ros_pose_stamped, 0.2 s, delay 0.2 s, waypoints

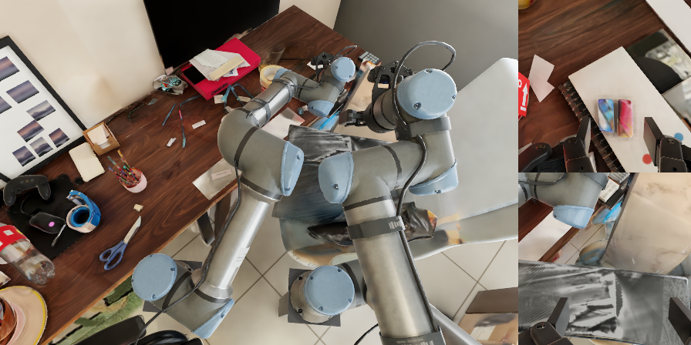R 381 -284 415, 47 -1 -88, 0 -100 1, 87. L 804 -220 77, 50 16 -85, 30 -95 0, 49. Camera -95 -39 1032, 46 2 -89, 7 -100 2
right_pose: {position: {x: 0.3806, y: -0.2844, z: 0.4151}, orientation: {x: 0.970, y: 0.000, z: 0.242, w: 0.007}}
right_gripper: {position: 0.0874}
left_pose: {position: {x: 0.8040, y: -0.2201, z: 0.0773}, orientation: {x: -0.951, y: -0.145, z: -0.269, w: 0.042}}
left_gripper: {position: 0.0487}

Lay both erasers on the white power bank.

right_gripper: {position: 0.0875}
left_pose: {position: {x: 0.8156, y: -0.2171, z: 0.0603}, orientation: {x: -0.951, y: -0.145, z: -0.270, w: 0.041}}
left_gripper: {position: 0.0491}
